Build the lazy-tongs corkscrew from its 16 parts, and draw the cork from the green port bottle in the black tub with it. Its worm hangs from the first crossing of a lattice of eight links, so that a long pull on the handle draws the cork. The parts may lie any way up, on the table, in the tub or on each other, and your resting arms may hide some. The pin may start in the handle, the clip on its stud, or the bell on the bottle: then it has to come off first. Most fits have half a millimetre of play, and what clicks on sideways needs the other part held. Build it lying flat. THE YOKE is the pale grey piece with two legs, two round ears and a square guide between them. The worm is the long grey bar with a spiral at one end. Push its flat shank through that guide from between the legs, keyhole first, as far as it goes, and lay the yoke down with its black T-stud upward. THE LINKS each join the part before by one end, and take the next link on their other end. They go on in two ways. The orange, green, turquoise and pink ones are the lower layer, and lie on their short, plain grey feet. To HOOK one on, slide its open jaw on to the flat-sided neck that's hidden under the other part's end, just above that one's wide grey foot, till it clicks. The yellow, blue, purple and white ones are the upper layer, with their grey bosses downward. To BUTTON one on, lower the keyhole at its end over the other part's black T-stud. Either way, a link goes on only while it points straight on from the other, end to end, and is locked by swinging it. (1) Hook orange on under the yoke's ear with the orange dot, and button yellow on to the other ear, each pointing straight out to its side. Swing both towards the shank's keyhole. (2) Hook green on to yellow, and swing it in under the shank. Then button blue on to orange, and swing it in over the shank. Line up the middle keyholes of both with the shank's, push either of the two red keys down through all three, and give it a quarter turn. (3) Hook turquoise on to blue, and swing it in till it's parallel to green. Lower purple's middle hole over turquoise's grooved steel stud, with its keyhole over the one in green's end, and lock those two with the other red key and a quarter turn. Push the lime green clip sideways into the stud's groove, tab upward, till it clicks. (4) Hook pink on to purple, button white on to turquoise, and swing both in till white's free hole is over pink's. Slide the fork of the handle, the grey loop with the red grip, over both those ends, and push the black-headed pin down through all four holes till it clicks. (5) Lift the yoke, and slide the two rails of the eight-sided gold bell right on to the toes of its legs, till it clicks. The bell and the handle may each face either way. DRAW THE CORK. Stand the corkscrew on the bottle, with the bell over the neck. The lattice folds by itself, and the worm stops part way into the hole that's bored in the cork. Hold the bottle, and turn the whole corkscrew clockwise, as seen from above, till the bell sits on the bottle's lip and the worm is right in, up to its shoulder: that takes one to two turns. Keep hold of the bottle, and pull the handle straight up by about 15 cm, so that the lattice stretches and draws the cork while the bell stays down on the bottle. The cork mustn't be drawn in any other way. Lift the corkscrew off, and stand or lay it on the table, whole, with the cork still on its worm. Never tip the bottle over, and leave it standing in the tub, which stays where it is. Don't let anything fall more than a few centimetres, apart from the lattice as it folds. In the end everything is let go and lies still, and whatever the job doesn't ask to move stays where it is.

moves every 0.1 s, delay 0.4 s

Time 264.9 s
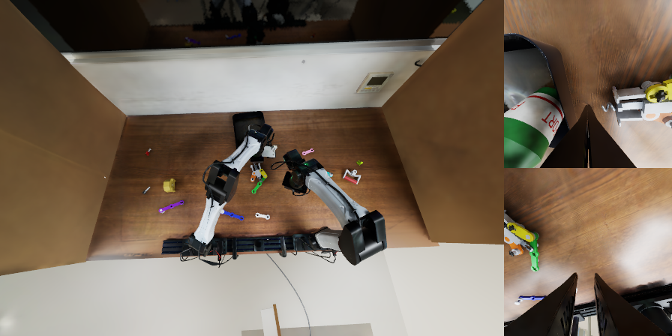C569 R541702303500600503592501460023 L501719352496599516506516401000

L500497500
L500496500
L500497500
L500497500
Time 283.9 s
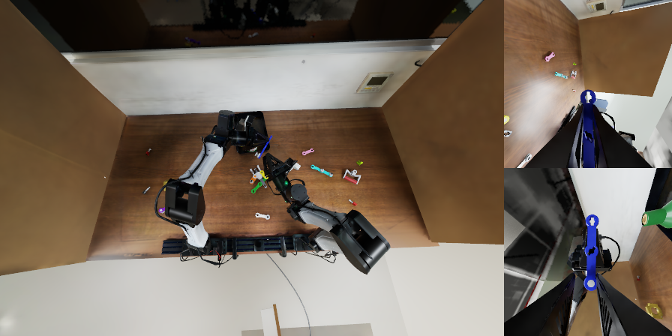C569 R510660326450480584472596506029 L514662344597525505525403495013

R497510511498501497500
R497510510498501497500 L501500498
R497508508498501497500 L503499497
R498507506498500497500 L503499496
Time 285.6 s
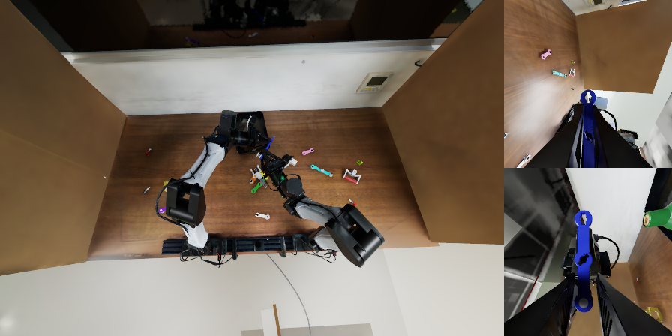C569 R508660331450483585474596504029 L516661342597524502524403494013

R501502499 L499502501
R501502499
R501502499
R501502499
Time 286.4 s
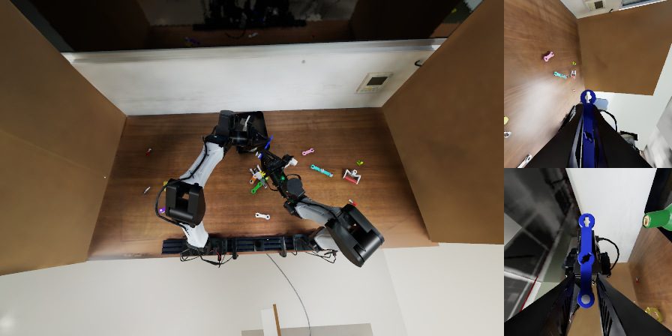C569 R508660331450483585474597505029 L515662343597524504525403494013

R501500500501501500487
hold
L500501501499500501514
L499501501499500500511
L500500502500500500508
L501498502
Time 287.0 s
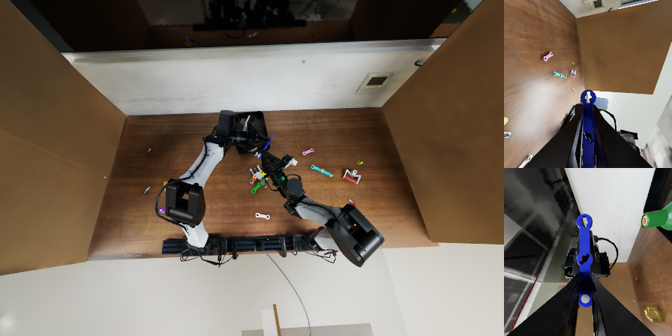C569 R508661330450483585474596504014 L515662343597524504524403493013

L501498501
L501497501
L501497501
L501496500
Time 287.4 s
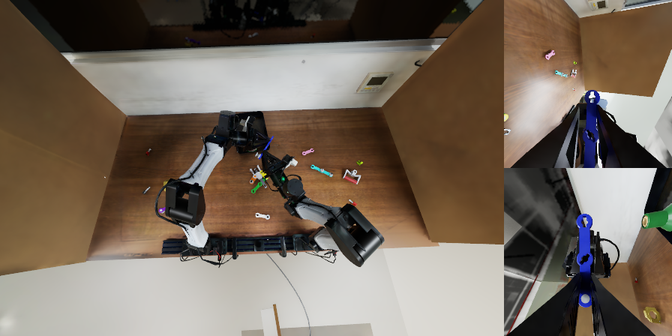C569 R508661330450482585475597505014 L514663343597525504526403497024

L501496500
L501496500
L501497499
L501498499
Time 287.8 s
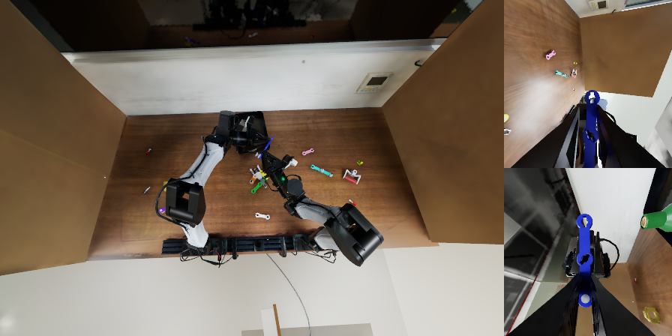C569 R508661330450483585475597505014 L515663343597525504526403497024

hold
hold
hold
hold
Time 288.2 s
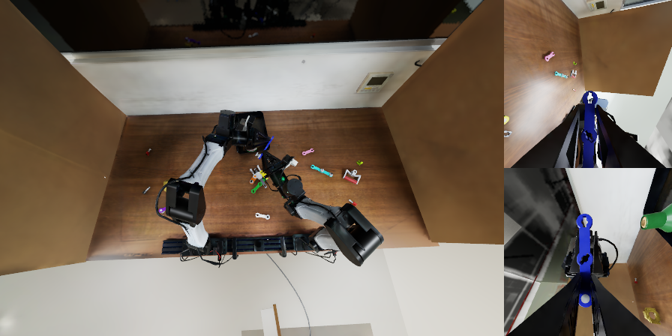C569 R508661330451483585475597505014 L515662344597525504525403495024

hold
L493499500
L485498500499499500500
L475495500
L469491499
L477494496507502502500
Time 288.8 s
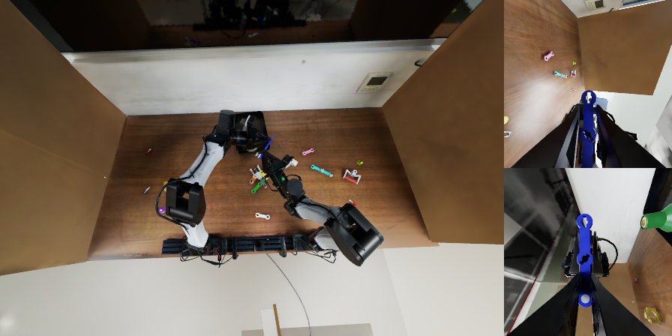C569 R508661330451483585475597505014 L515662344597525503525403495024

L487499495513506505500
R496503497498499496490 L494508493518510508500
R493508494496498491490 L494517496522512510500
R491512491494498485490 L493526498524512512500
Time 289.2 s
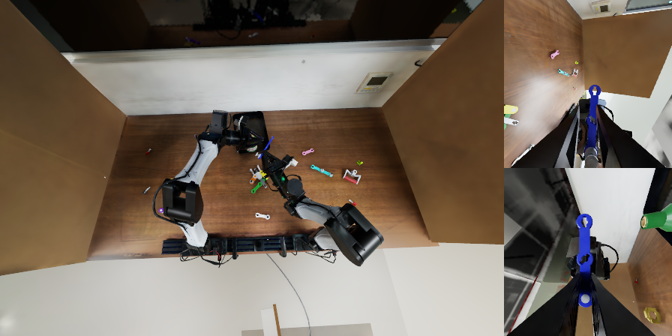C569 R508661330451483585474597505014 L507663344596526504526403501024

R490508486495498482490 L491529499526512514500
R489506484496497480490 L491528498527512515500
R490506485497498479490 L491528498526513515500
R490507486497498478490 L491529497524513516500
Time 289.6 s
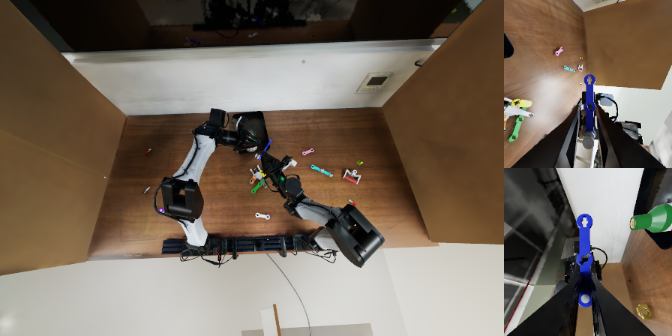C569 R508666330449492586481598498014 L504665341595533498532406489024

R490509487497498478490 L491531497523513516500
R491508488497498478490 L491531496522513517500
R492508488496498478490 L490531494521513517500
R492508488496498478490 L489534492519513518500
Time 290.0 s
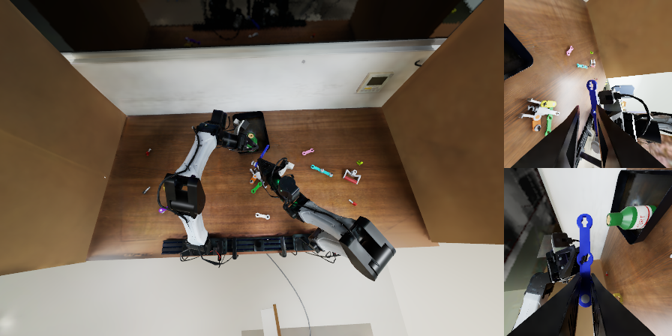C569 R504673326447515583504599484014 L502672340589545495540416464024

R492507488496498478490 L490537489517513518500
R491509489496497478490 L491537487517513518500
R491513490495498478490 L490534487517513518500
R492518489494498477490 L489530486518513518500
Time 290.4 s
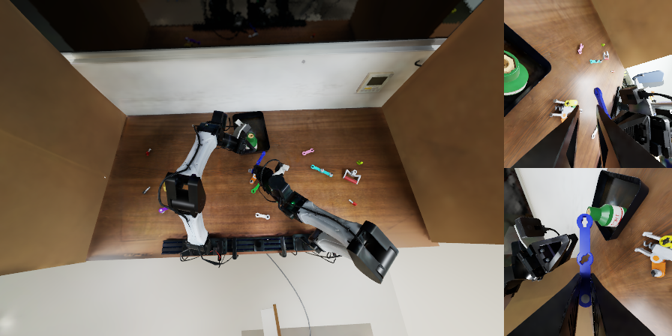C569 R500681321451538578529592474014 L498679342582558498546433441024

R492519489494498476490 L489525487519513517500
R492518490494498477490 L489521486519513517500
R492517490494497477490 L489520486519513517500
R493518489494497477490 L488521486519512518500
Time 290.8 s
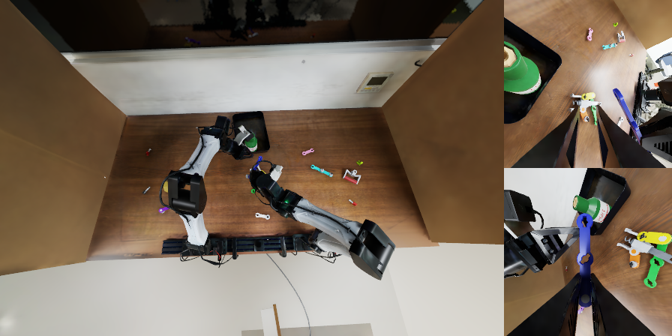C569 R497686317459557572551579466014 L496691340572570499546452425024

R492518489494497477490 L487522486519512518500
R492518489494497477490 L490528487516511517500
R493517490494498479490 L494532489513509515500
R495511494497499485490 L495526489508506511500
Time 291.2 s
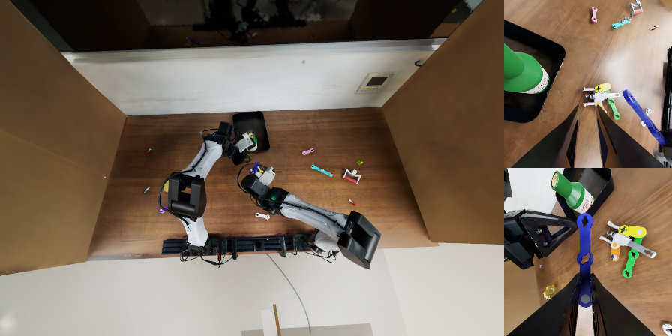C569 R494694312474573563570559460014 L494699339561579506541475412024

R496511494497500486490 L497523489503503508500
R497511493496500485490 L500522492501501505500
R496512493496499486490 L502523491499501504500
R497511493497499487490 L500522487496500504500
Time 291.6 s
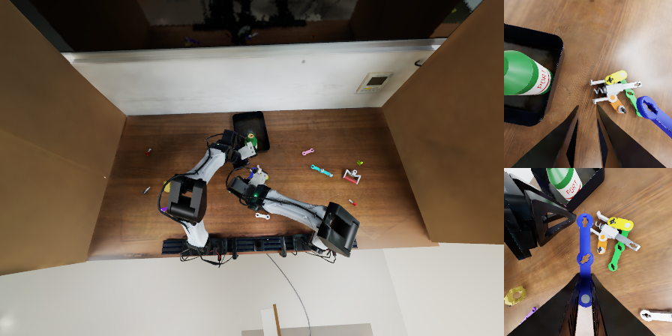C569 R491700308491584554584535459014 L492707339552584515533496406024

R498509493497500488490 L497520486495500504500
R498508494498500489490 L497515487496500504500
R499508495498500491490 L497513488497500503500
R501506496499500493490 L497513488497500503500
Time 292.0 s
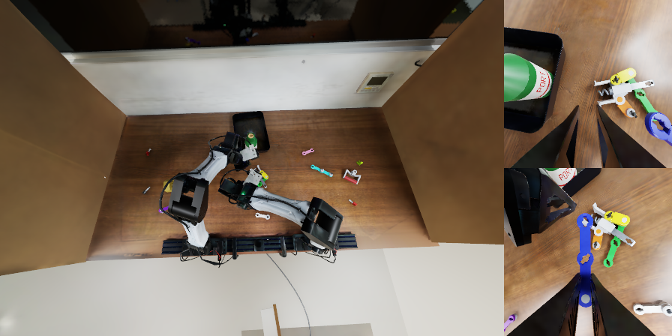C569 R489704306503588548589520458014 L493711340551584518531502405024

R501505496499499492490 L497513487496500503500
R501506494499499491490 L498509489497500503500
R500507494499499491490 L499505494
R502506496500500493490 L499503496
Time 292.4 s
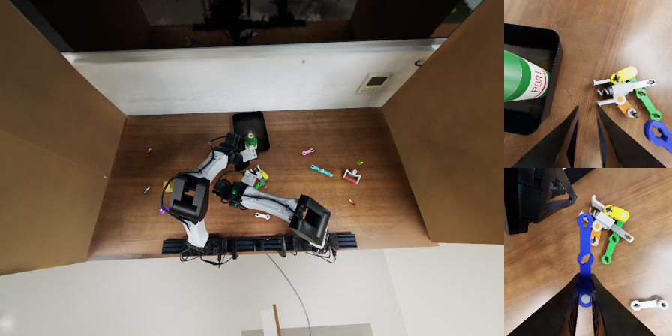C569 R488707305511589544590510458014 L493712339550585518531502405024

R503503498501500495490 L499501498
R504500499501500497490
R504500499501500497490
R504500498501500497490
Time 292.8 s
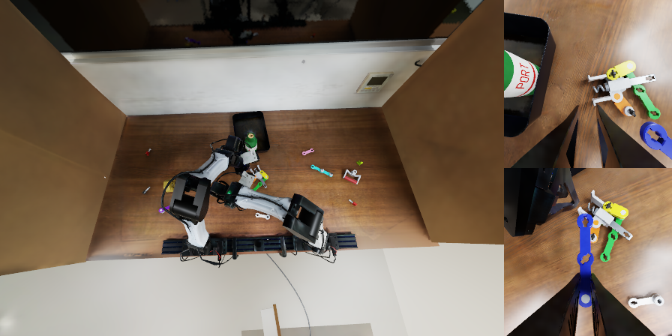C569 R487709304516589542591503459014 L493715337548586516530500405024

R504500499501500497490
R503500499
R502501499
hold
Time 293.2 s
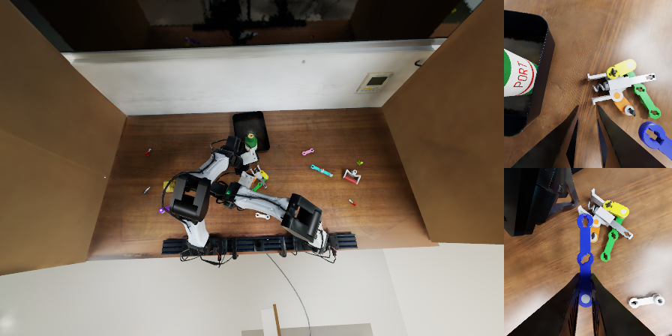C569 R487709304517589542591502459014 L493715337547587515530500405024

hold
hold
hold
hold
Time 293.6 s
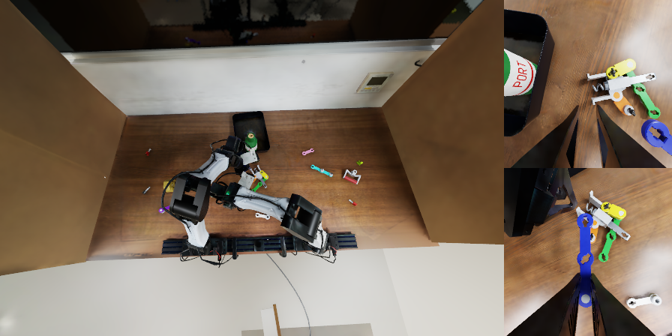C569 R487709303518589543591501459014 L493715337547587515530500405024

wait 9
R507501497 L500500497500495500500
R512500494 L500502494500490500500
R518500491 L500500494501485499500
R519496490 L500495497502483499500
R511490494502500503490 L499493501502486499500
R508488495502500505490 L499495504501491500500
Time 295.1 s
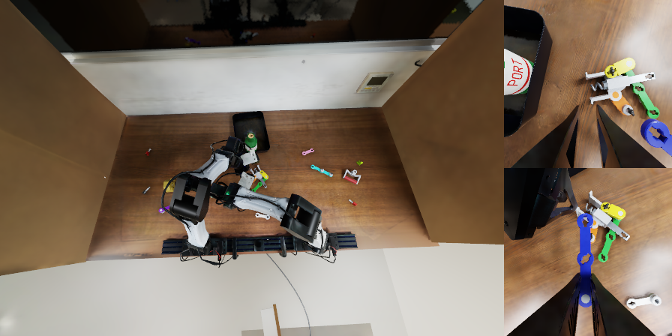C569 R488710303520588542591500459014 L493717335547587515532499405024

R508490496502500504490 L499496507502494500500
R510491495502500504490 L500497507502496500500
R507491497502500504490 L501497507503497500500
R504491498502500504490 L502500507502498500500
